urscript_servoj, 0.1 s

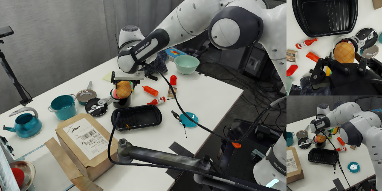R joints 4 42 -2 -91 1 143 44, 741 38 109, 17 1 -99, 65 75 12, 88. Camera 109 588 747, 52 -57 -64, -74 -67 0
servoj([0.0730, 0.7415, -0.0272, -1.5806, 0.0222, 2.4975, 0.7669])
rq_move(0)

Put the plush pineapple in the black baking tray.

servoj([0.0733, 0.7618, -0.0251, -1.5638, 0.0317, 2.5267, 0.7800])
rq_move(2)
